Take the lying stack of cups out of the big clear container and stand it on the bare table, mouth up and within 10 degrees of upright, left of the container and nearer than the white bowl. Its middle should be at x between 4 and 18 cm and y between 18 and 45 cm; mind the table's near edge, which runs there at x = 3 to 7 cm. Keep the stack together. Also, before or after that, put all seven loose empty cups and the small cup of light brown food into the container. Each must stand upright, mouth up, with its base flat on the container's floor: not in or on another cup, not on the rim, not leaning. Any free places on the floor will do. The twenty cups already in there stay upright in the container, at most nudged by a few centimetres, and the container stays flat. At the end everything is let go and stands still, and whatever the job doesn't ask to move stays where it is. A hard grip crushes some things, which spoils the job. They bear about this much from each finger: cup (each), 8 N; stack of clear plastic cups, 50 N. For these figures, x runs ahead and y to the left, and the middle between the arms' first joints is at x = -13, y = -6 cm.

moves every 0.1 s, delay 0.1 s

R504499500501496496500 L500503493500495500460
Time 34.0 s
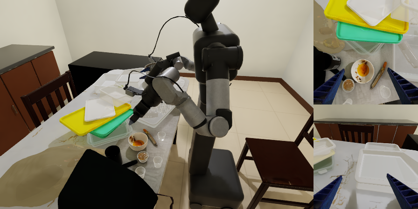C534 R467637549404529499498497600104e599625555 L473636417447581526542499591104e555617381

R508499501502492491500 L499506486500491500460
R516494503504484483500 L501514470500479500467e523495492
R524493502506478476500 L502520457499469500486e528495493
R527490503509474474500 L509525453498464499495
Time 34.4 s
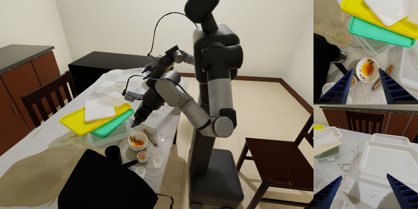C534 R475638547417552480475498597104e593613576 L473640405441581509514499599059e561618382

R529492501508473473500 L511524456499461499500
R541494497511470479500 L523527456500462499500
R551495491513467486500 L532529453500463499500e531504511
R553500483511470489500 L536528453501467499500e532499507
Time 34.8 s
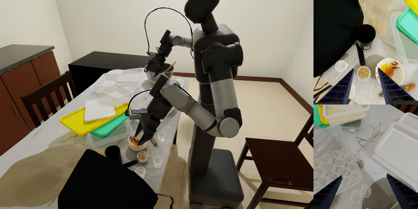C534 R490636545448576461439499580104e582592596 L479649388445580479464500593058e569620386

R548501480510473491500 L533525454500472499500
R534502484507481494500 L523517465500480499500
R521502489504488496500 L513510477500488499500
R510501495502494498500 L505504489500494500500
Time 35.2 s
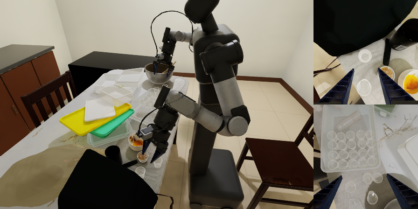C534 R507637538471586458417499555104e580583600 L489657372456581461434500575058e578621389

R503500498 L503502496
hold
hold
hold
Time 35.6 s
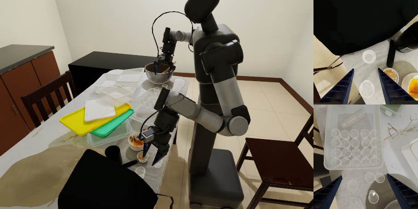C534 R508637537473586458415499552104e579583600 L490658370457581460431500573058e578621389

hold
R505507503501498499495 L496503502
R510513505502496498495 L491506504
R522528510506491496495 L485517499500501500495
R531539514509486495495 L482525491500501500495
R539542516508486495495 L485527487500500499495
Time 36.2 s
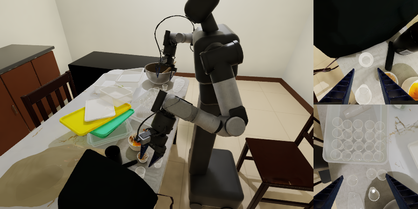C534 R516647541482591462409499540097e583583600 L485664369457581460432500573054e576622390

R542540517507489496495 L487524488500500499495
R534527513505493497495 L490518491500500500495
R524514508502496498495 L493514493500500500495
R510504505501498500495 L496507496500500499495
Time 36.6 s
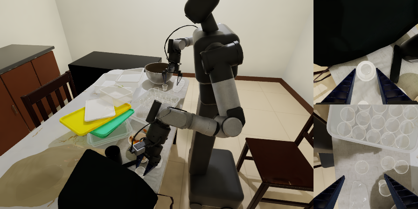C534 R529658547490594467404500529090e590582600 L481672365457581460432500573048e574623390

R503501502501500500495 L499503499500500499495
R499500501500500500495 L499500501500500500495
R500500500500500500495 L499500501500500500495
R500500501500500500495 L502496503500500500495
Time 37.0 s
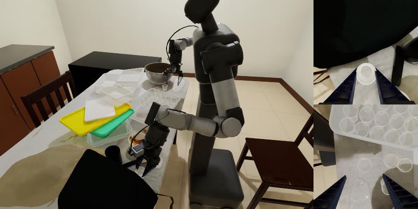C534 R530658547490594467404500529084e591581599 L481672365458581460431500573042e573623390

R500500500500500500495 L506491505500500500495
R499500500500500500495 L509474507500500500495
R499500500500500500495 L509459507500500500495
R500500500500500500495 L503445512500500501508
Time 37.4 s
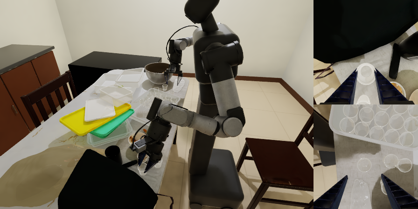C534 R529658547490594467404500529077e591581599 L484666367458582460431501573040e573622389

R501500500500500500495 L500440519
R501500500500500500495 L480456534e454467456
R499500500500500500495 L464475547499500502500e432433435
R499500500500500500495 L460489554498500499500e410417448
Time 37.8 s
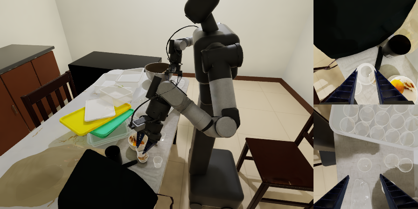C534 R529658547490594467404500529070e591581599 L478646380457581461430498572040e555610378

R500500500500500500495 L459492556498499498500e402427483
R501500500500500500495 L467493559497498499500e405437512
R501500500500500500495 L475494563497498500500
R499500500500500500495 L493498566497495500500e425452549
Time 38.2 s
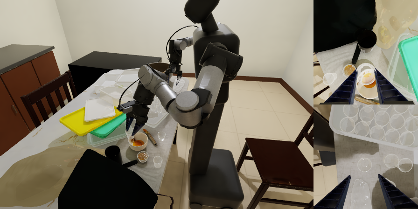C534 R530658547490594467404500529063e591581599 L466645405460582459427499569040e522586377

R499500500500500500495 L505499567498491501500e434454561
R500500500500500500495 L518501563497490501500e447462569
L524502561498491501500
L530506557498491500500
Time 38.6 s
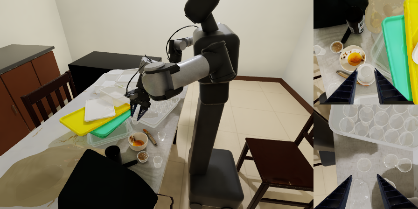C534 R530658547490594467404500529057e591581599 L474646432467582453418500557040e500573401

L532509557499491500500e483492572
L532516549499491501500
L532522542499491501500
L525520526499493500500
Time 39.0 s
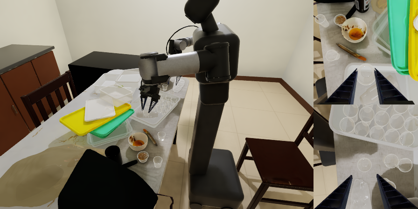C534 R530658547490594467404500529057e591581599 L486652451473581449411499546040e494573424

L516514515499496500500e502500525
L507507505e500493513
hold
hold
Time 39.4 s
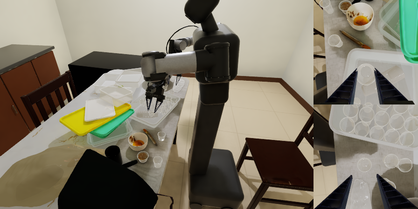C534 R530658547490594467404500529057e591581599 L492657457475581447409500542040e495575434

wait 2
L499507496
L498514492
L497525486
L495532483e500501496
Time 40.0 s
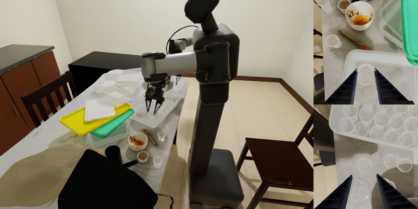C534 R530658547490594467404500529057e591581599 L491662455475581447409499542040e495576433

L497529485e500498501
L495519490
L498512497
L501507499
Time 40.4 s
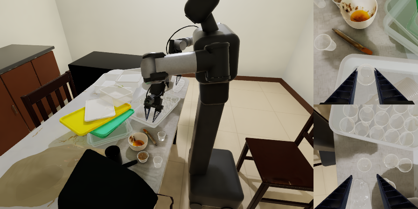C534 R530658547490594467404500529057e591581599 L489670451475581447409500541040e496577432

L501502500500500499514
L500500500500500499511
L501491502500500500506e498488503
L502482505e497482505
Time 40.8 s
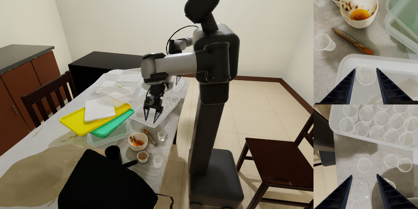C534 R530658547490594467404500529057e591581599 L490670451477581446409501541051e495576433

L497467508
L494457509
L494466494514502494500
L497481477527503487500e505463403
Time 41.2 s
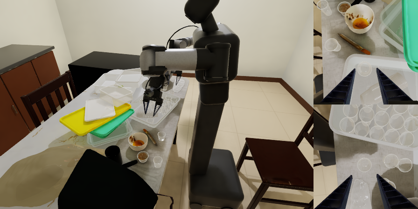C534 R530658547490594467404500529057e591581599 L489658453477583449409500542051e496568428

L502491462533503484506e527471376
L506495459536504483506
L509499451525503488500
L509500448514503494500
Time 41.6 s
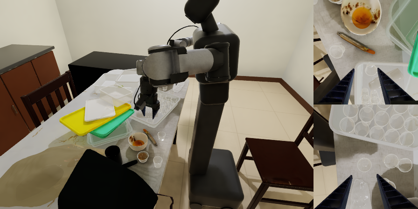C534 R530658547490594467404500529057e591581599 L489654435497600496412500548056e510555384

L516502441503505498500
L518504432496505502500
L523505432494506503500
L524506432494506503500
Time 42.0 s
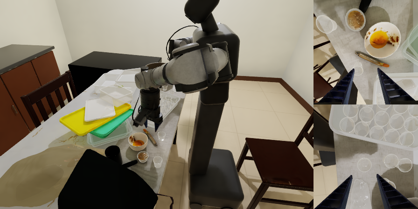C534 R530658547490594467404500529057e591581599 L495655409495600495417499555056e529549367

L523508436494506503500
L521510438493506503500
L515509456495505502500
L510507473497503501500
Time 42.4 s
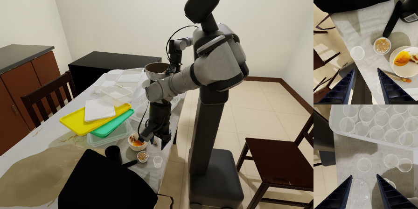C534 R530658547490594467404500529057e591581599 L502658386490599488422500563056e544544361

L504503488
L503501495
hold
hold
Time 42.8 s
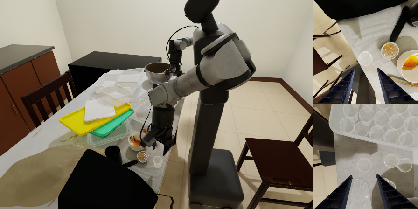C534 R530658547490594467404500529057e591581599 L503659383489599487423500563056e546544361

L500508498500500500495
L499516497500500500495
L499525496500500499495
L498531495500500499495
L499528495500500499495
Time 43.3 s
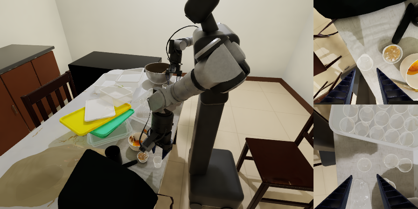C534 R530658547490594467404500529057e591581599 L501668382489599487423499564050e542547361

L500521495499500499495
L500511497499500500495
L500504499500500500495
L500501500500500500495
